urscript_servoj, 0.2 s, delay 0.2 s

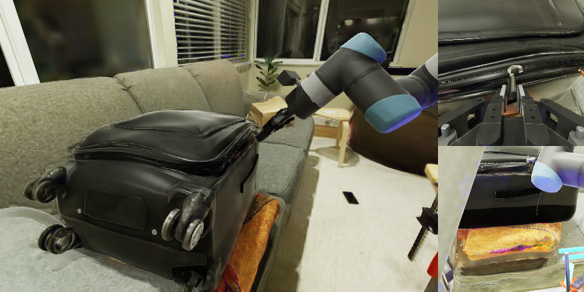R joints -215 -47 98 -178 -65 -18, 752 -230 349, 69 3 -73, -9 -99 -13, 14. Camera 590 325 570, 43 -80 -40, -89 -46 -3
servoj([-3.7440, -0.8240, 1.7136, -3.1056, -1.1414, -0.3096])
rq_move(212)

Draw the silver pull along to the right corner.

servoj([-3.8011, -0.7495, 1.6166, -3.0768, -1.1388, -0.3089])
rq_move(255)
